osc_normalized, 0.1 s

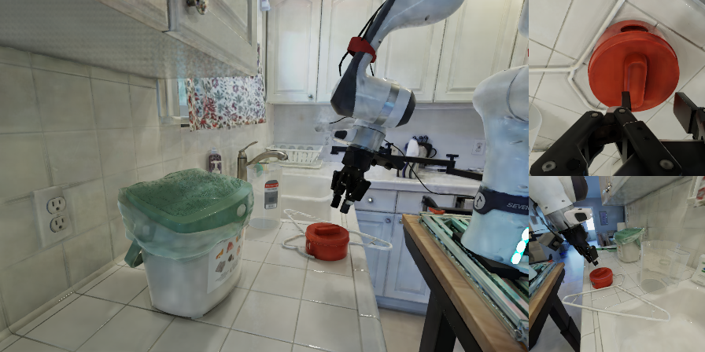R 340 -83 132, 27 17 -95, -48 88 2, 46. Camera 390 622 370, 22 -95 -22, -97 -23 1

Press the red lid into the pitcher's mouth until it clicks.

[0.000, -0.002, 0.002, 0.000, 0.000, 0.000, -0.04]
